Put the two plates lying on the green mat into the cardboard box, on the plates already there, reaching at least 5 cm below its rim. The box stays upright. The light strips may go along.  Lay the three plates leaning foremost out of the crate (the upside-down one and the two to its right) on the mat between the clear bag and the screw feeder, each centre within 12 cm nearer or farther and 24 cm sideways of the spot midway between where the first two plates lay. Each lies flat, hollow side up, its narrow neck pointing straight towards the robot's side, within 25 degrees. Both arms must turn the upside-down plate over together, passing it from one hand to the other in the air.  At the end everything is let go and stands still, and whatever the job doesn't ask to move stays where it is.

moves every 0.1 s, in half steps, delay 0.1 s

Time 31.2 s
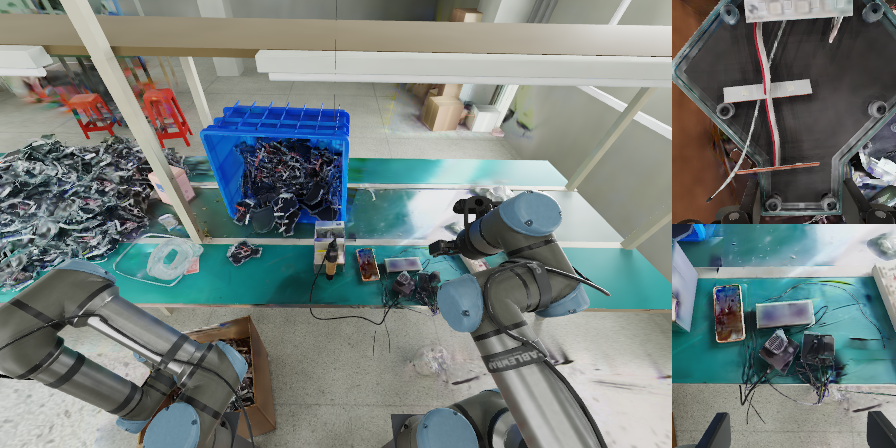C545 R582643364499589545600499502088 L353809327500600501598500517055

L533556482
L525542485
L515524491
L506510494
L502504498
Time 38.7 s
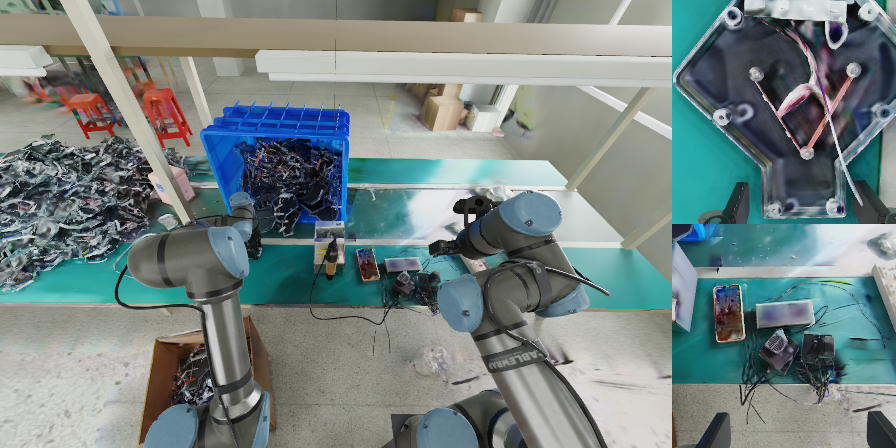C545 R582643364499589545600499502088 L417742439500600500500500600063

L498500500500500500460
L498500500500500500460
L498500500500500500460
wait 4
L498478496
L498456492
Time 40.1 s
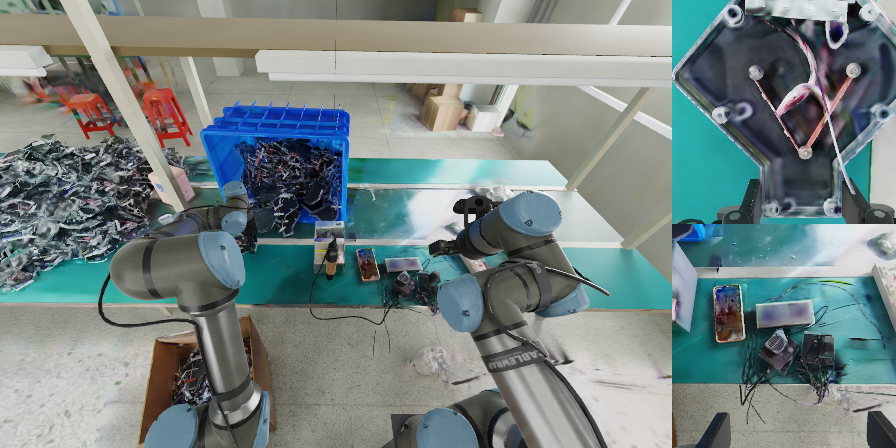C545 R582643364499589545600499502088 L416726434500600500500500600054

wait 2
L498498500
L490496493502502500490
L477494487502506500490
L463492478502512500490
L454490471500516500490
L444490463500518500490
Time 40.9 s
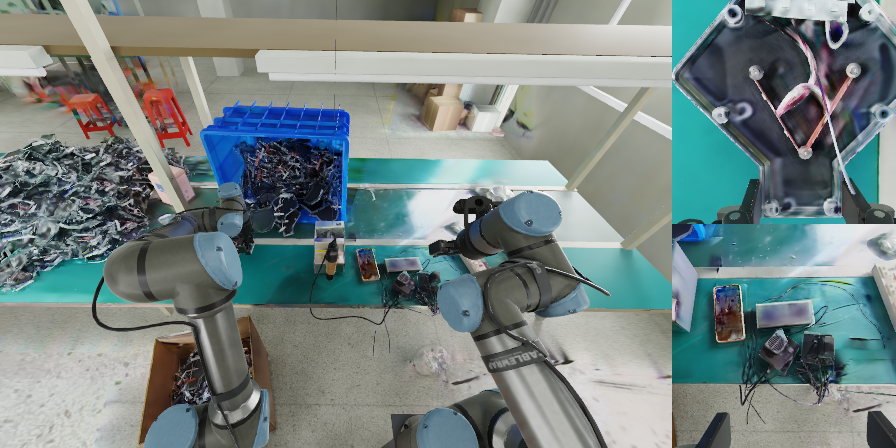C545 R582643364499589545600499502088 L412725431500600501505499600054

L435488454500520500490
L429488446502522500490
L424486437502526502490
L422488429502528502490
L421490421500532502490
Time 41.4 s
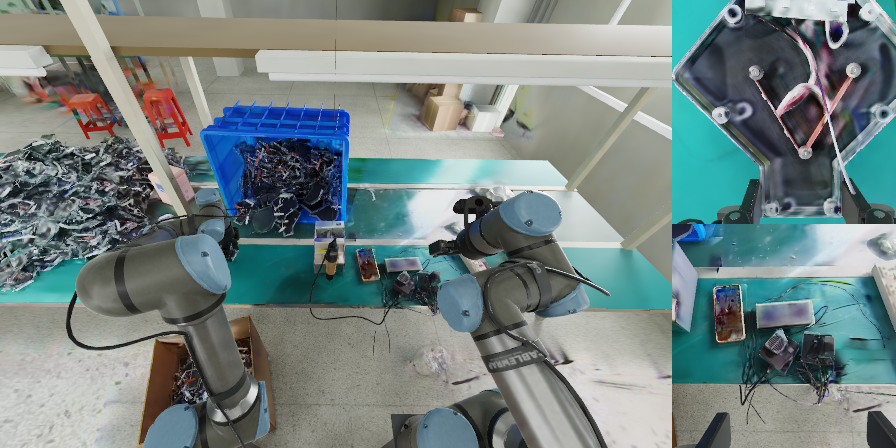C545 R582643364499589545600499502088 L398723421500600501520499598054

L423490413500534500490
L424492407500534500490
L428494403502534500490
L432496398502536502490
L440498394502538502490
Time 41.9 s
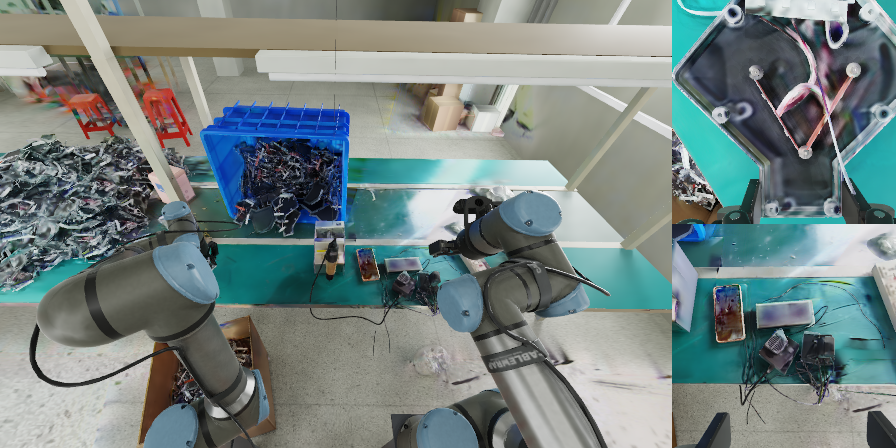C545 R582643364499589545600499502088 L379721398500600502548499588054

L444500392500538502490
L453504391500538500490
L459506391500538500490
L469508392500538500490
L474510394500536500490
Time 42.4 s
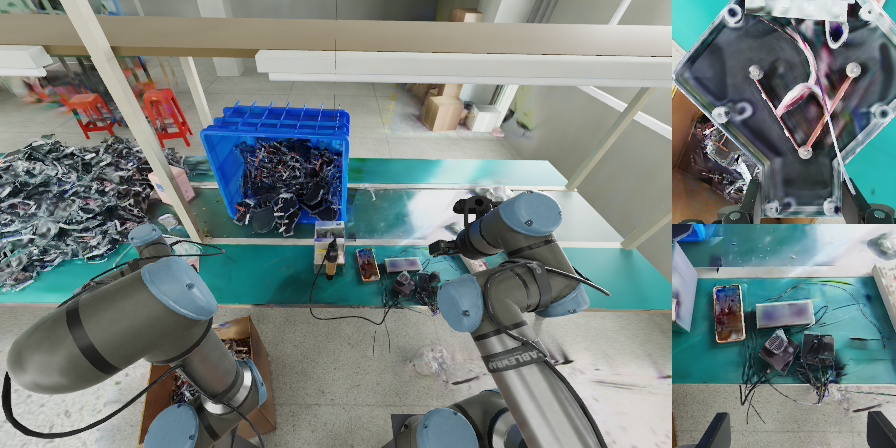C545 R582643364499589545600499502088 L368722373500600502572499569054

L482512397500536502490
L488516401500536502490
L494518407498534500490
L497518414498532500490
L503518420498530500490
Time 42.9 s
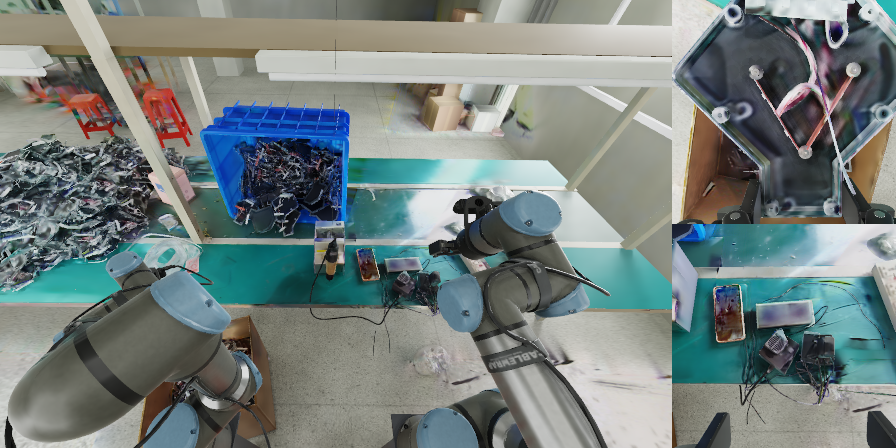C545 R582643364499589545600499502088 L365725350500600501589499546054

L506518428500528500490
L508518436500526500490
L509516444500522500490
L511516453500520500490
L508514460498516500490
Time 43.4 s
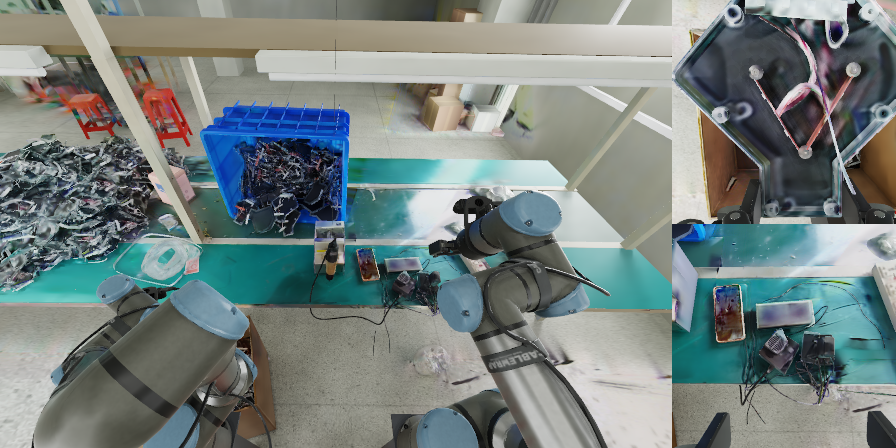C545 R582643364499589545600499502088 L367730335500600501596500527054

L508512468500514500490
L505508476500510500490
L505506486500506500490
L502502496
hold
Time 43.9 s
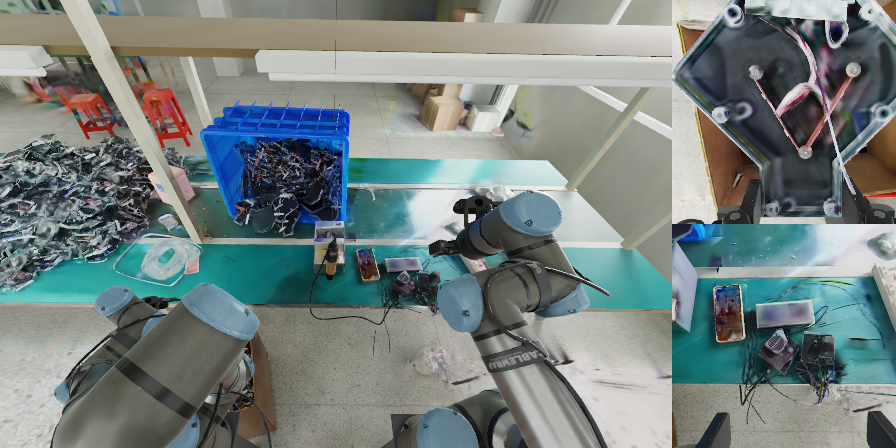C545 R582643364499589545600499502088 L368732329500600500598500518054

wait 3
L496504502
L488512503
L475524509
L465540510
L457556513
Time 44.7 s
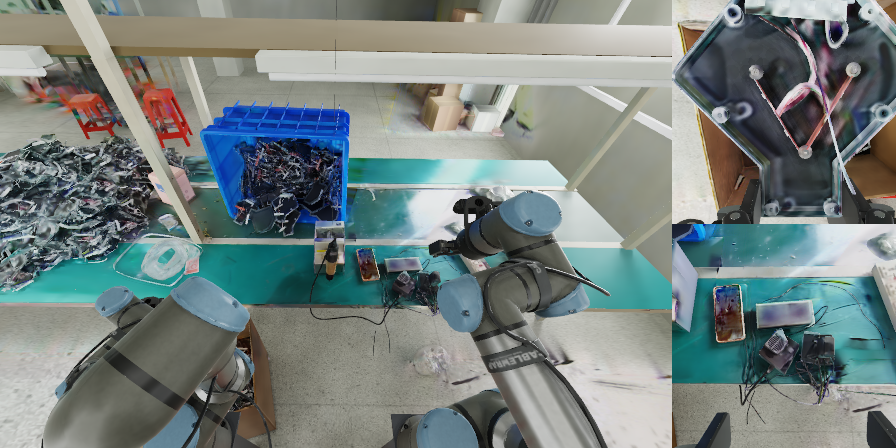C545 R582643364499589545600499502088 L366735330500600500598500518054

L451570513
L449582513
L449596509
L454608505
L462618500
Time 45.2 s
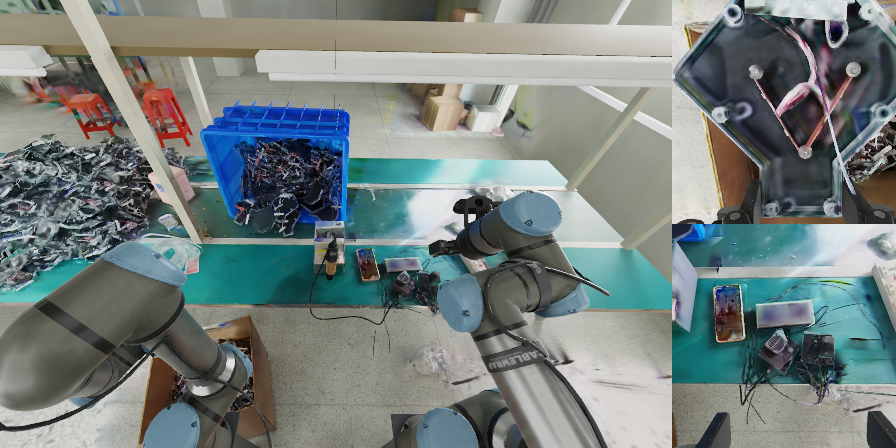C545 R582643364499589545600499502088 L355753332500600500598500518054

L470624496
L481628491
L491630487
L503626482
L515620479
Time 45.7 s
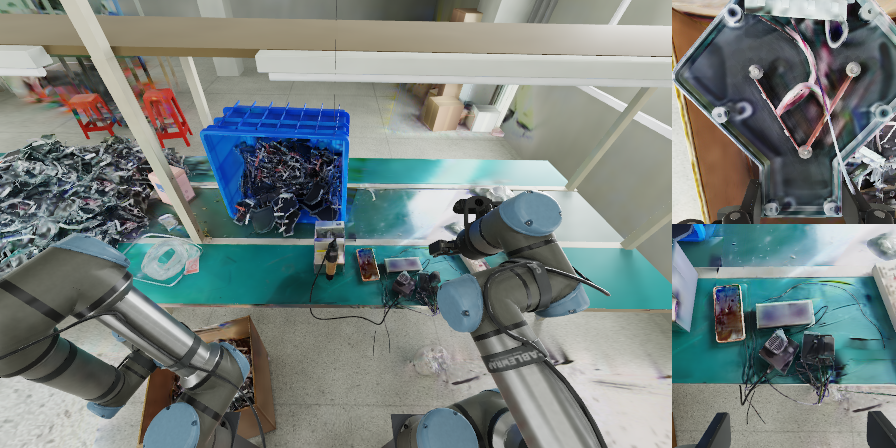C545 R582643364499589545600499502088 L350781331500600500598500518054

L524612475
L530602474
L532588474
L533572478
L531558482
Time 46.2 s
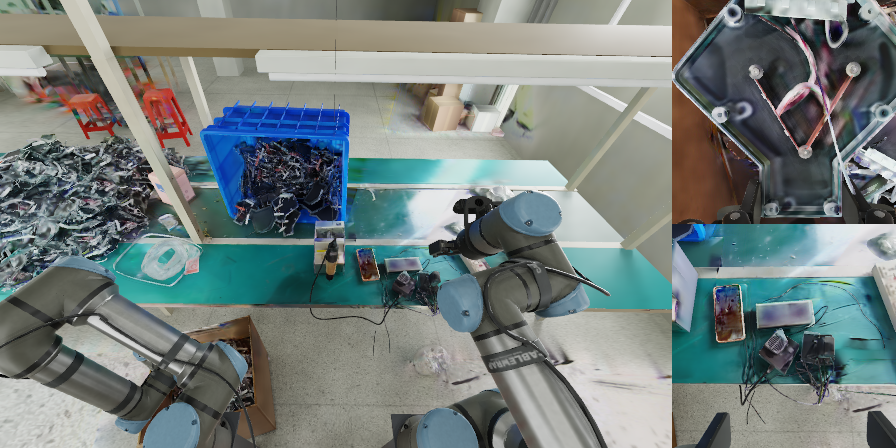C545 R582643364499589545600499502088 L355805326500600500598500518054

L525544485
L515526491
L506510496
L500502498
hold
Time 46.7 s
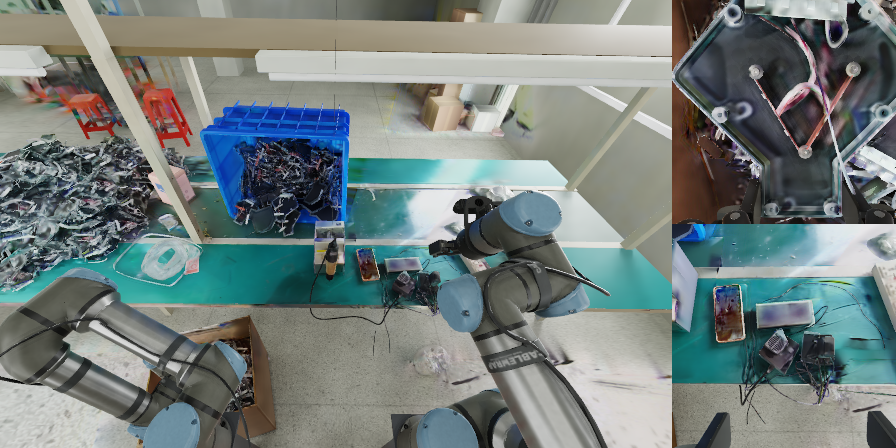C545 R582643364499589545600499502088 L359812323500600500598500518054

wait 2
L500502500
L500504500
L500506500
L500506500
L500506500
L500506500
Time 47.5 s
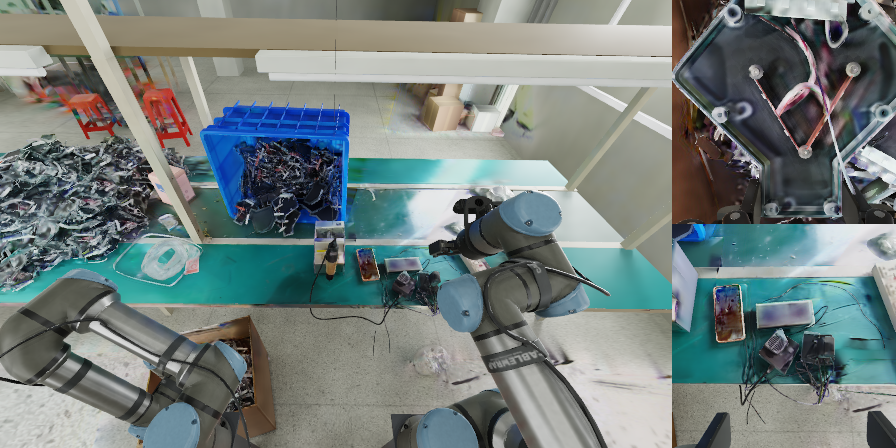C545 R582643364499589545600499502088 L359813323500600500598500518054

L500506500
L500506500
L498506500
L500506500
hold
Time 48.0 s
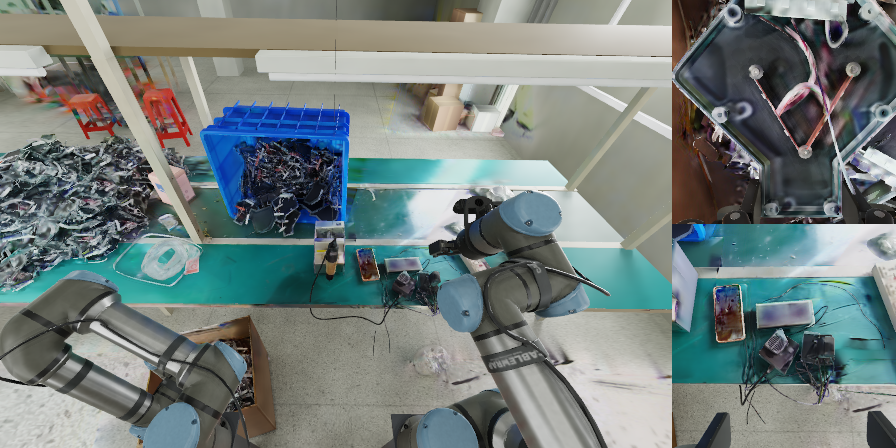C545 R582643364499589545600499502088 L360814323500600500598500518054

L500504500
L498504500
L498506500
L500504500
L500506500
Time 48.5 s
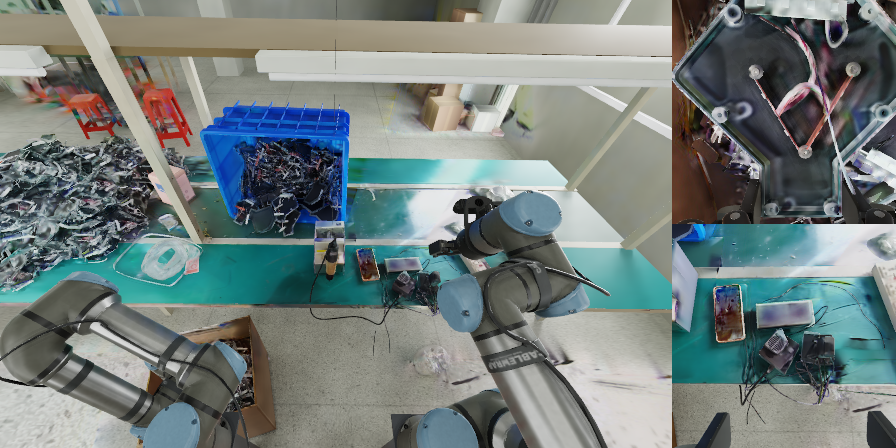C545 R582643364499589545600499502088 L359815323500600500598500518054

L500506502
L500506502
L500504500
L500500500
L500500500
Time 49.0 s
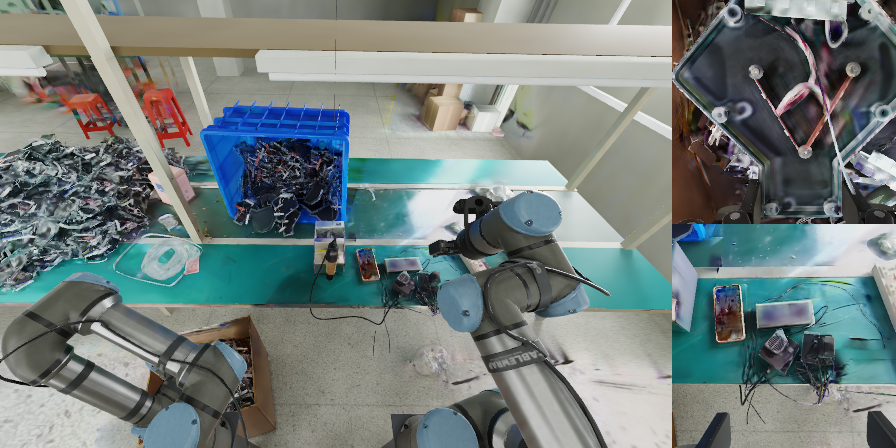C545 R582643364499589545600499502088 L360816323500600500598500518054

hold
hold
L500500500500500500518
L500500500500500500518
L500452500500500500518
L500404500500500500511
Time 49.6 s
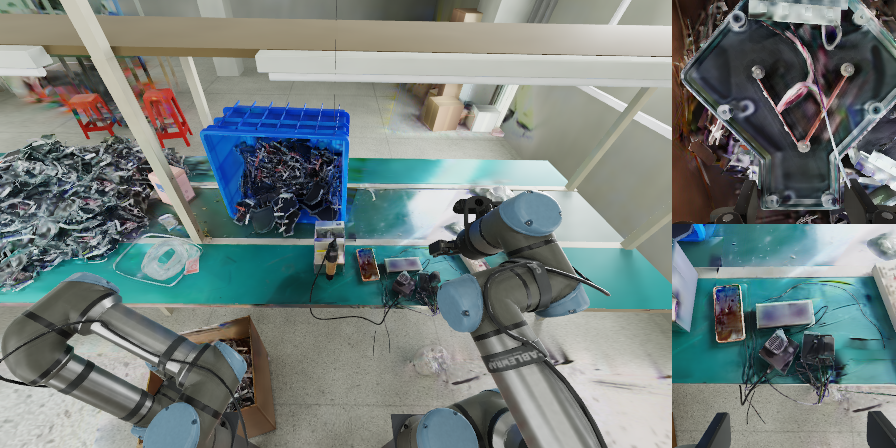C545 R582643364499589545600499502088 L360816323500600500598500518066

L511368513500516500500
L522370525500534500500
L532370534500546500500
L530372534500546500500
L530372532500546500500
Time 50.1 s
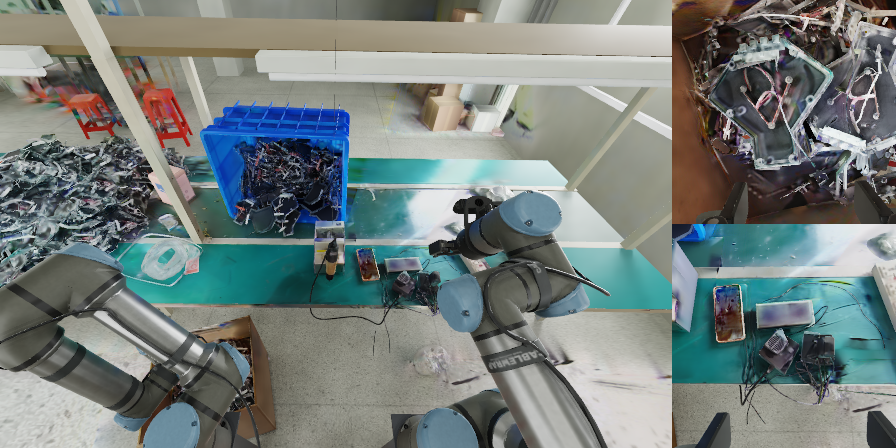C545 R582643364499589545600499502088 L364788327501600500600499498072

L532372534500546502500
L532372532502546502500
L532372534502546500500
L532372532500546500500
L530370536500546500500
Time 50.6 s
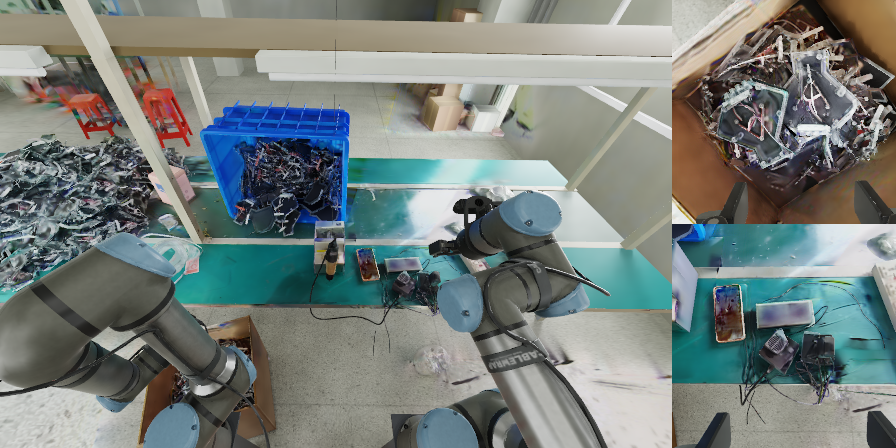C545 R582643364499589545600499502088 L371759335501600500593499462072

L530372534500546502500
L530372534502546500500
L521418521500528500500
L509466509500512500500
hold
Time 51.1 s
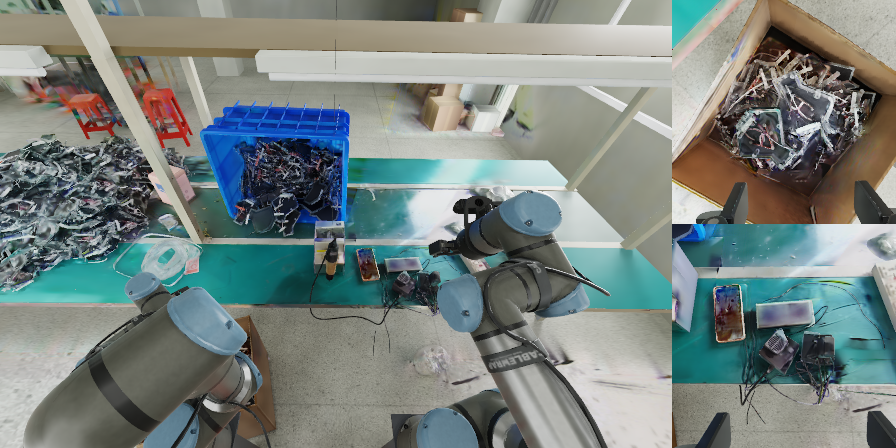C545 R582643364499589545600499502088 L377734341500600500577500436072

hold
hold
L496498508502502500500
L486490529504508500500
L474478563506516498500
L462468598510526499500
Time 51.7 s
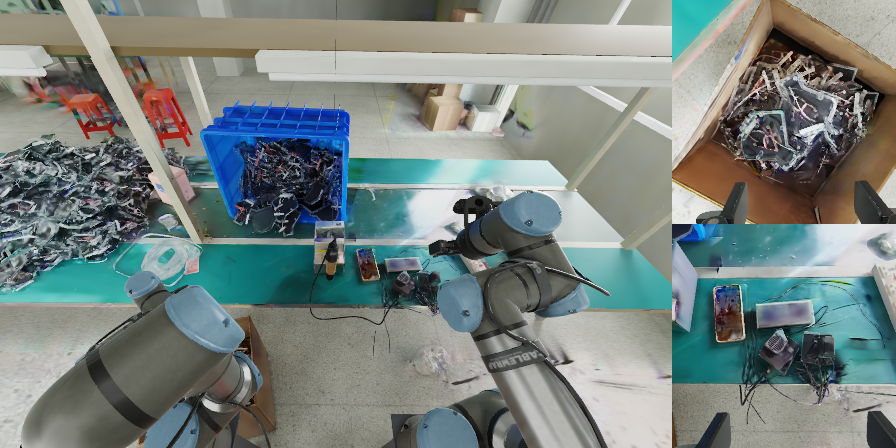C545 R582643364499589545600499502088 L376733344500600501575501434072

L456462632512532499500
L454460659516540499500
L456458688518546499500
L463460708520552499500
L476464727522554501500
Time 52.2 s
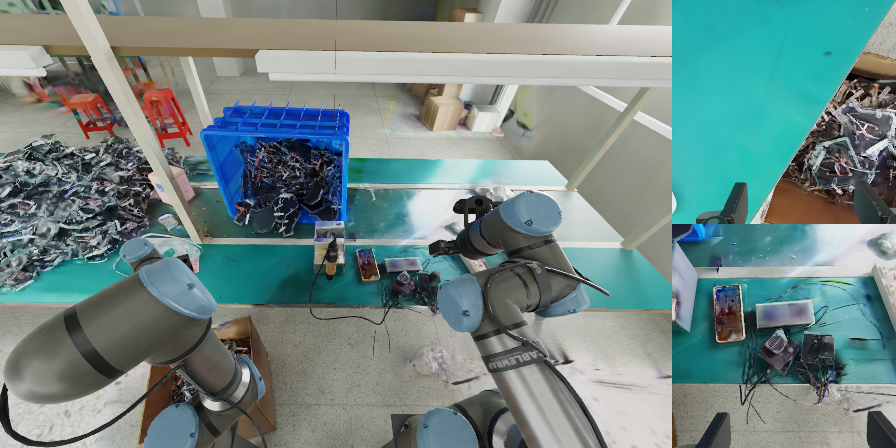C545 R582643364499589545600499502088 L366724378503599512552509415072

L493474738524556501500
L513482743524558501500
L531490744524560501500
L550498735524558501500
L566508724526558502500
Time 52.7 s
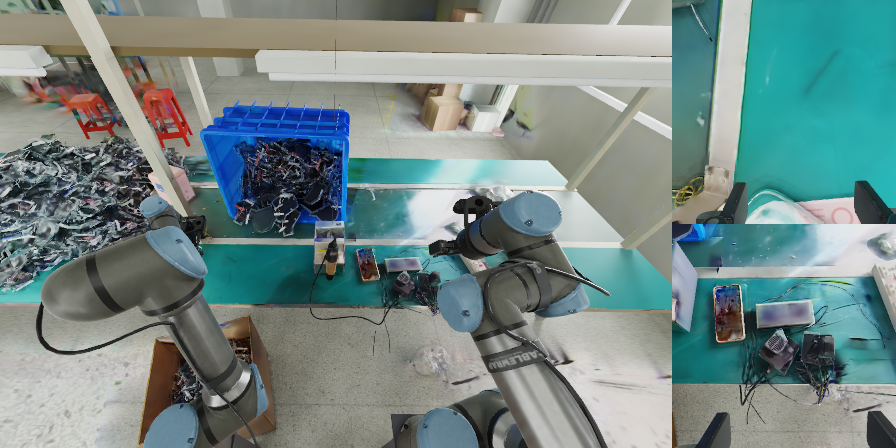C545 R582643364499589545600499502088 L367719433511595528510527404072

L580514705524554501500
L589518684522550501500
L593522658520544501500
L588524630518540501500
L576522603516532501500
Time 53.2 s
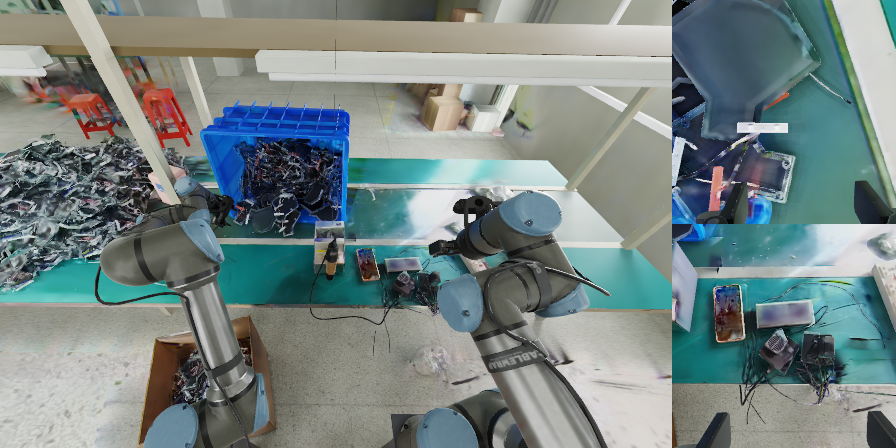C545 R582643364499589545600499502088 L385722477523590538472544415072

L560516574512524501500
L539512544506514500500
L517506519502506500500
L504502504
hold
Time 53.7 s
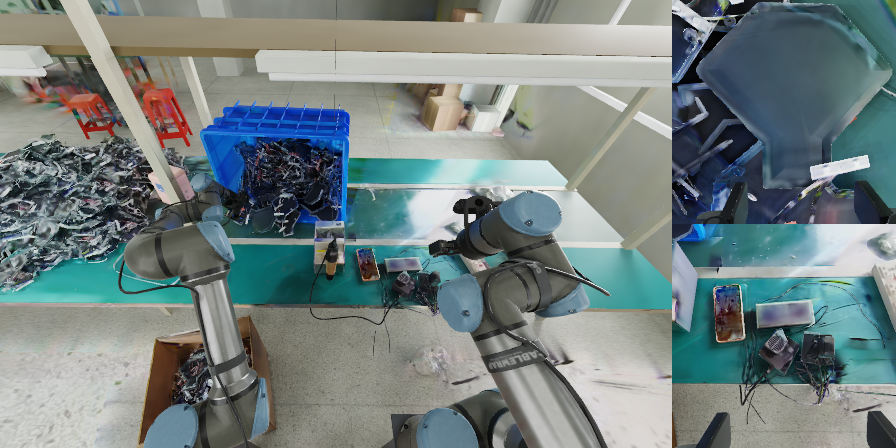C545 R582643364499589545600499502088 L395724490528587541460549423072

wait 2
L502506502502500502500
L508516506508496506500
L513526511513492511500
L521532509517490513500
L520526507517492511500
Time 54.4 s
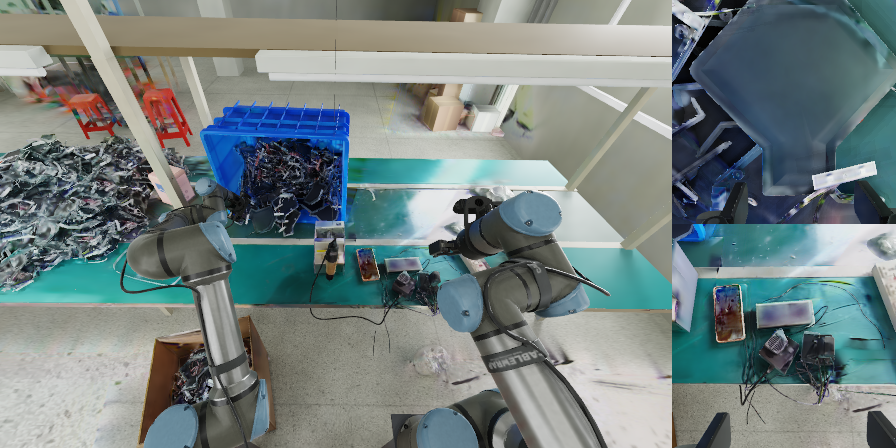C545 R582643364499589545600499502088 L397727491523586546460552424072

L516518503513494509500
L508510502506496504500
L504506500
hold
hold
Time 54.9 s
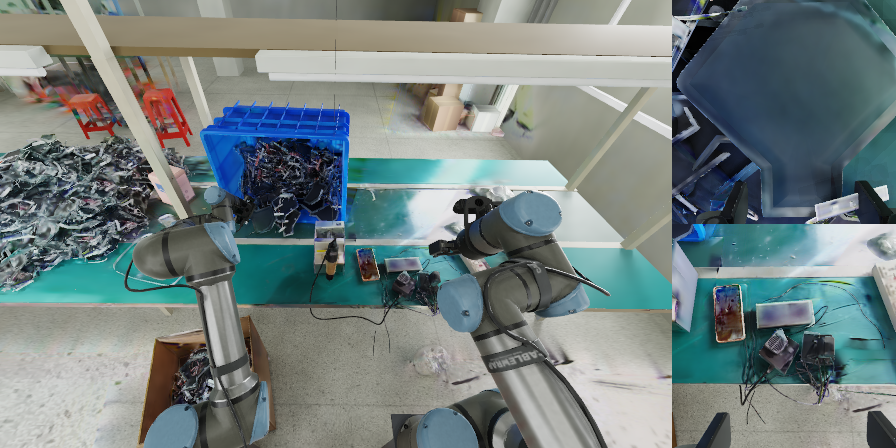C545 R582643364499589545600499502088 L399730492517583553460555427072

hold
L502508502500502498500
L502512506502502496500
L502510506502502496460
L498502504502500498460
L498500500500500500460
L498500500500500500460
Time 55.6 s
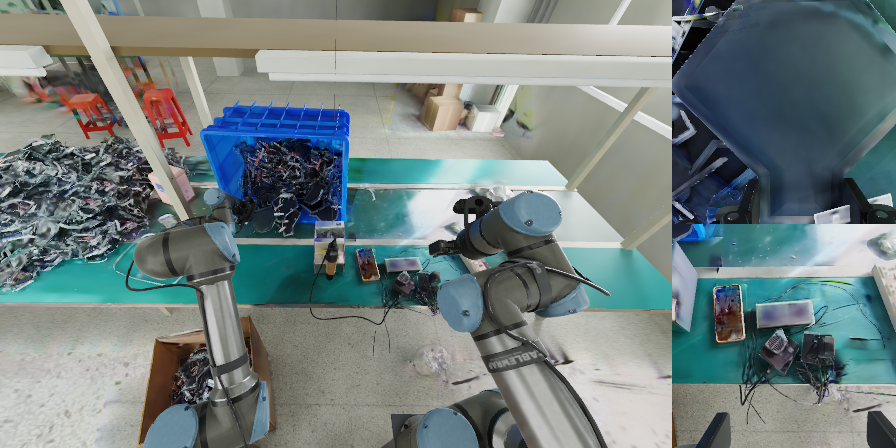C545 R582643364499589545600499502088 L400731492519582554460556427056

L498500500500500500460
L498500500500500500460
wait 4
L494498502
L486494505
L482476493
L485460477
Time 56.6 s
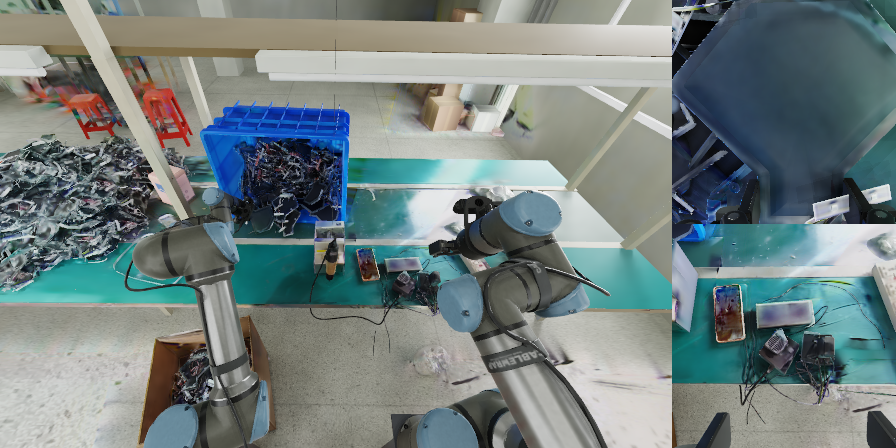C545 R582643364499589545600499502088 L398731492519582553460556427056

L485428453
L481404443
L486428459
L495466484
hold
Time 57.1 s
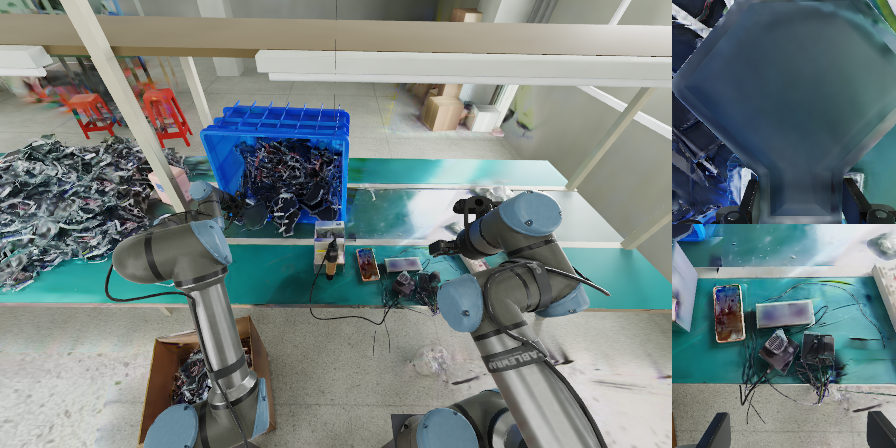C545 R582643364499589545600499502088 L394717484519582553460556427056

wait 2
L518474463493506486490
L537450426486510471490
L548430397482514461490
L548428399482514463490
L546430399482514463490
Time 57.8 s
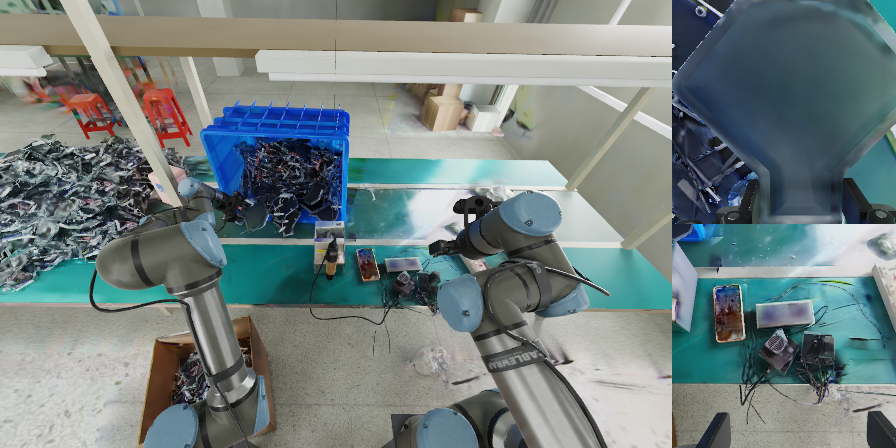C545 R582643364499589545600499502088 L400710473533582546465556425056

L546428399482514461490
L548430399482514461490
L548428401482514461490
L548430399482514463490
L546430399482514461490
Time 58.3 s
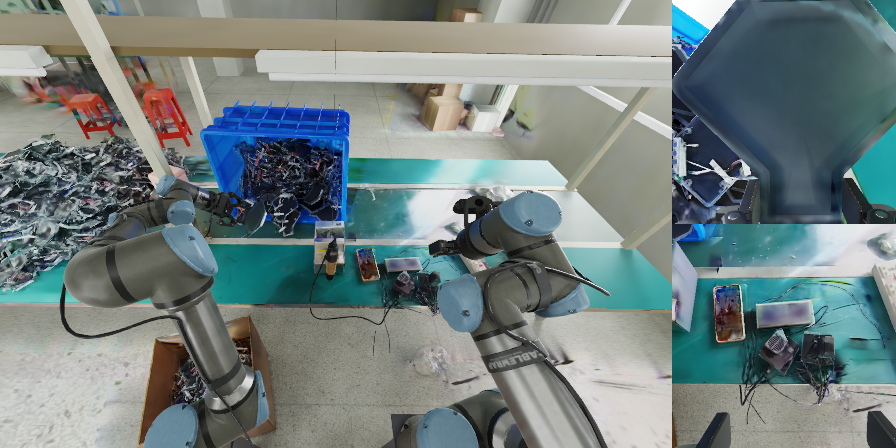C545 R582643364499589545600499502088 L412693448565571527474554420056

L546430399482514461490
L546428401480514461490
L546426401482514463490
L546426401482514463490
L544428401482514463490
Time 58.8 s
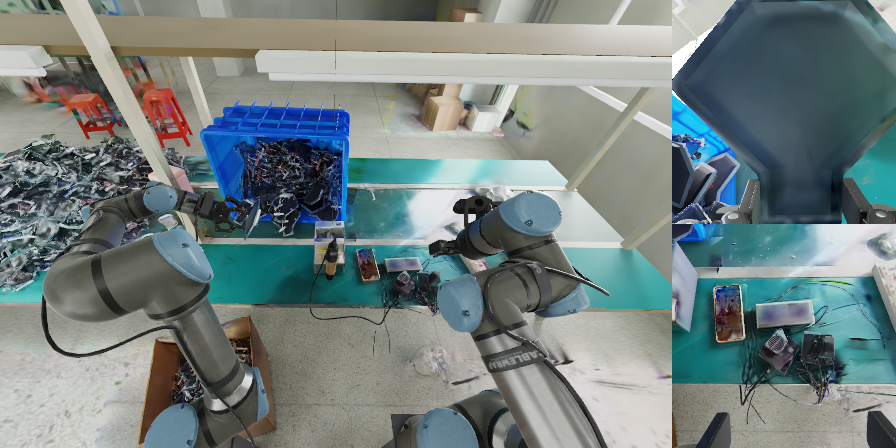C545 R582643364499589545600499502088 L424677424586550509481548415056

L544428401482514463490
L546428401482514461490
L546426399482514461490
L544428401482514461490
L544430399482514463490
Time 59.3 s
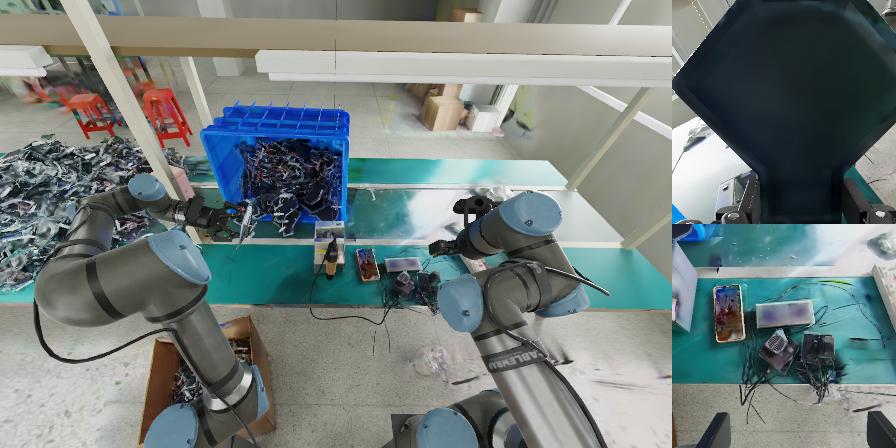C545 R582643364499589545600499502088 L434661401597521493485541410056

L546430399482514461490
L546428399482514461490
L544428399482514461490
L546428399482514463490
L546428399480514463490
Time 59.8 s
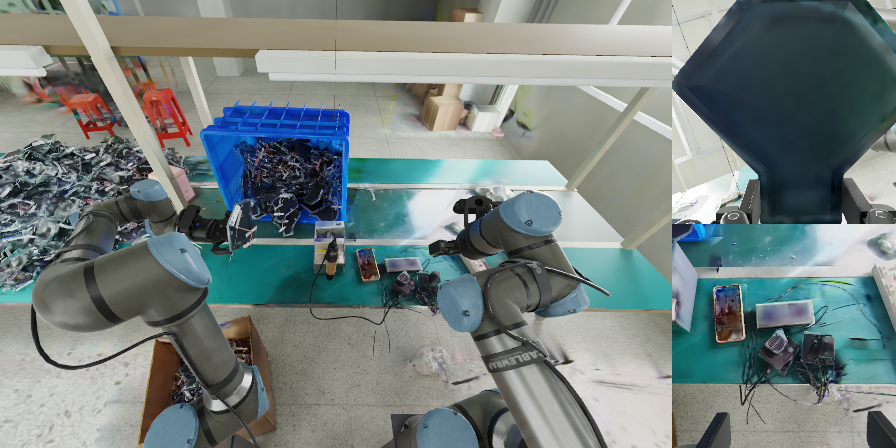C545 R582643364499589545600499502088 L445645378598489481486532406056

L546430399480514461490
L544430399482514461490
L544430399482514461490
L528454436489510475490
L512480473495504490490
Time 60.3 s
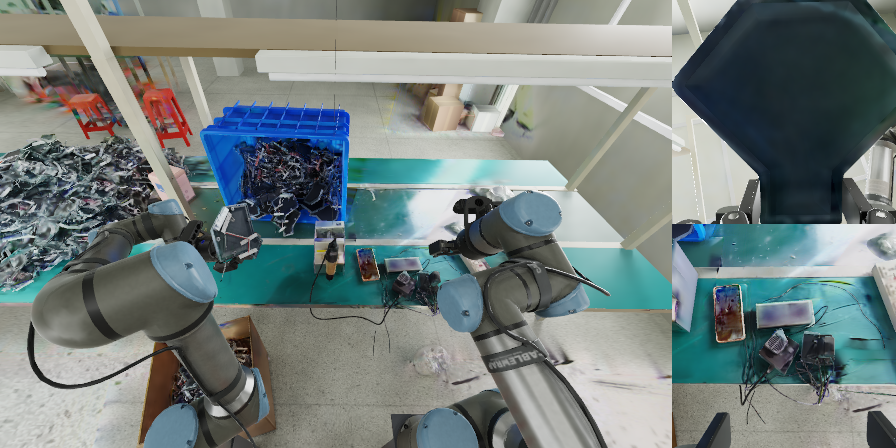C545 R582643364499589545600499502088 L455629356587457475483522404056

hold
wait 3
R483494511502494500500
R438480536508478502500
R367456570516456505500
R292434591526434508500
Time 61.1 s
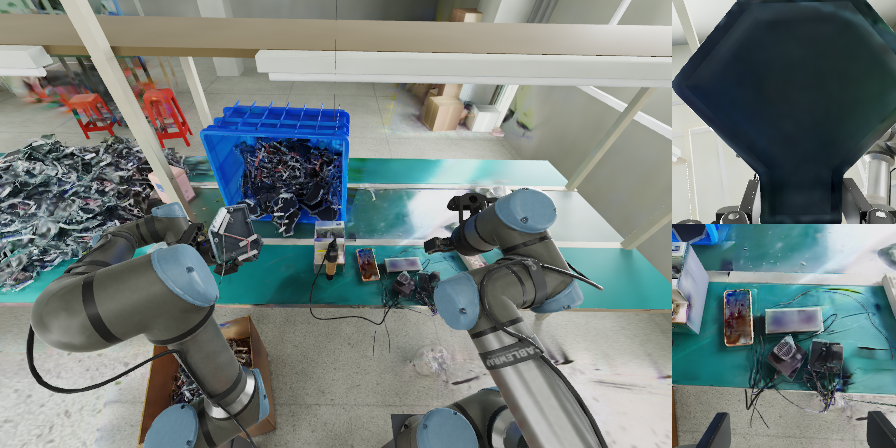C545 R576641368495588547599500511088 L456628354586455475483522404056

R224418589532418508500
R304444552522444505500
R278438526524438507500
R228424499531426514500
R258434495527434512500
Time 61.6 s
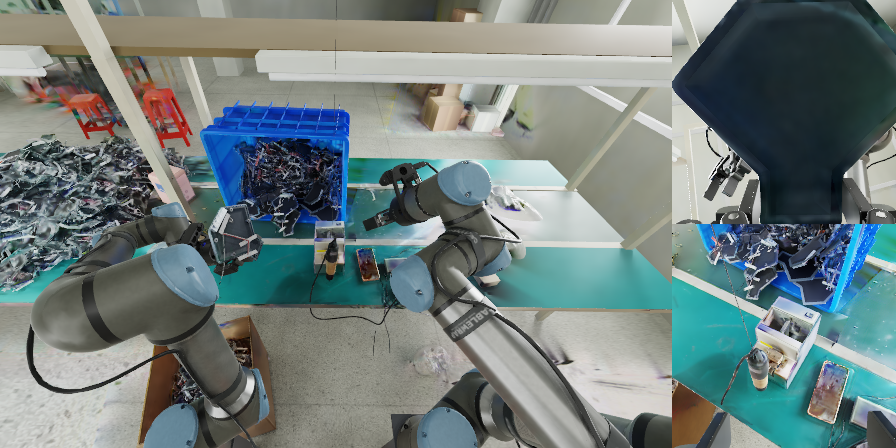C545 R525625382463576553581498559088 L456628354586455475483522404056

R262436461527438514500
R242428426531432516500
R272438430527440514500
R309448412523448513500
R320450397523450513500
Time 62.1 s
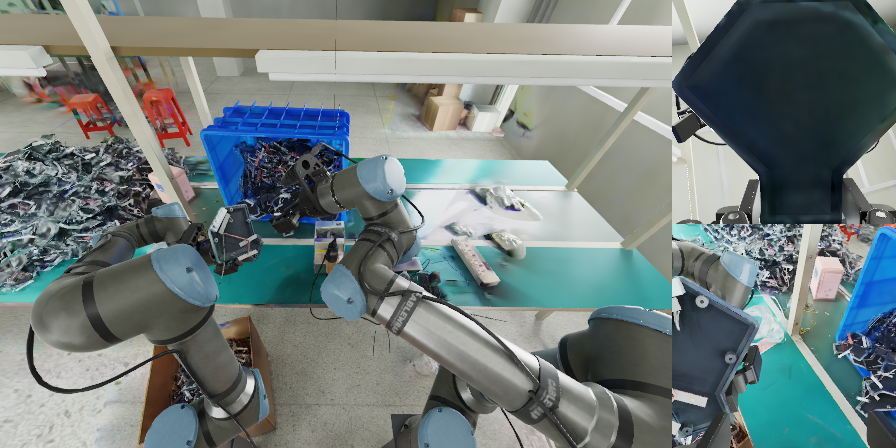C545 R469610371430559541542488590088 L456628354586455475483522404056

R295442371525442518500
R379466412515464511500
R448484459506484506500
R487496489
hold
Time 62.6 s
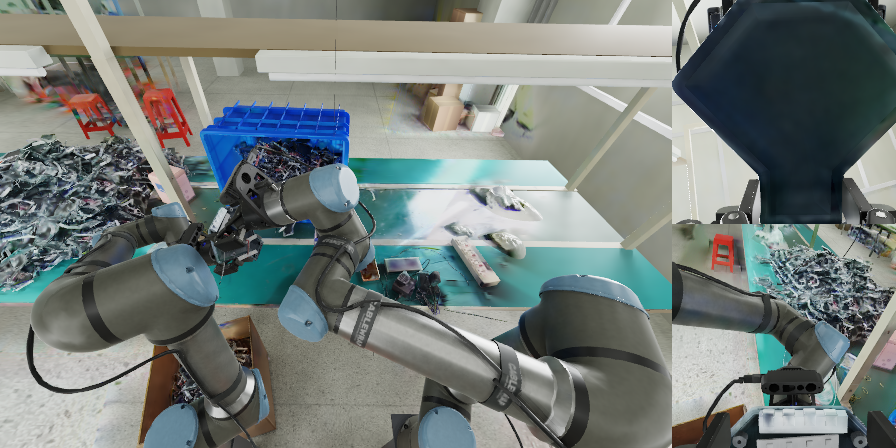C545 R440602353416548525517478596088 L456628354586455475483522404056

hold
hold
hold
R498498502500500500482
R498498504500500500482
R498498506500500500484
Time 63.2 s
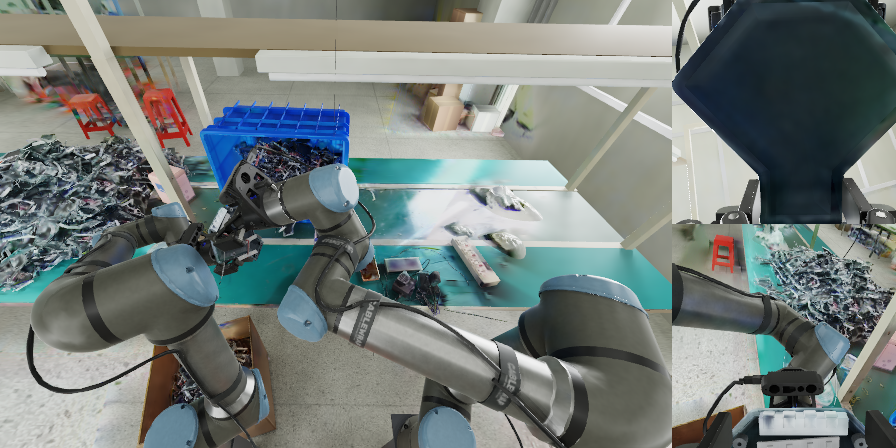C545 R440602353416548525517478596078 L456628354586455475483522404056

R500500504
R502500502502500500460
R502500500502500500460
R502500500500500500460
R500500502500500498460
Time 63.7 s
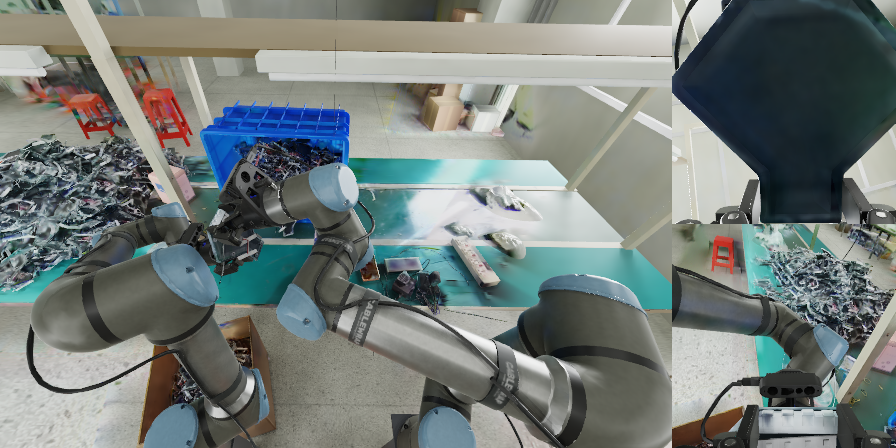C545 R440602353416547525517478596054 L456628354586455475483521404056

R500500502500500498460
R500502502500500500460
hold
hold
hold
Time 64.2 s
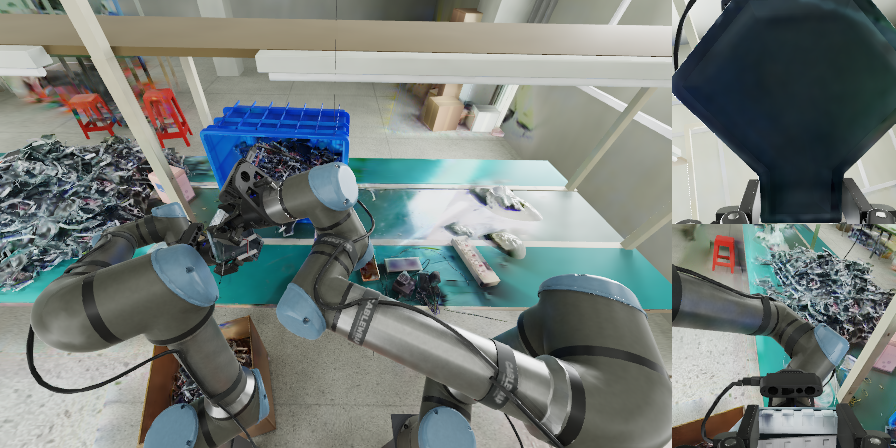C545 R439602353416548525516478596054 L456628354586455475483521404056

hold
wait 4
L500500500500500500516
L500500500500500500516
L500500500500500500516
L500500500500500500510
